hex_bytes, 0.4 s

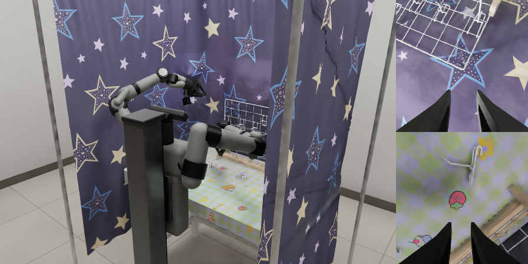R 124 749 1713, 2 96 28, -13 -27 95, 21. L 26 442 1807, 76 54 36, -62 43 66, 27. Base. Camera 857, 0 34 94, 100 0 0

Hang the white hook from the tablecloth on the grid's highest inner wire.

8808748EA83F9448EEC10800800800800800800B16800800800
